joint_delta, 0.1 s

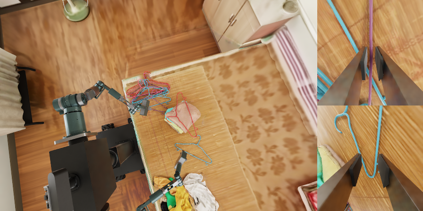R joints -72 84 72 -61 31 48 46, 581 -165 60, 42 36 -83, -56 -62 -55, 28. L joints -86 -61 142 -100 -3 64 -28, 379 344 28, 25 -3 -97, -46 -88 -10, 13. Camera 425 119 1401, 5 17 -99, 96 -28 0

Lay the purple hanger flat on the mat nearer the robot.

R500500500500500500500502 L500500500500500500500507
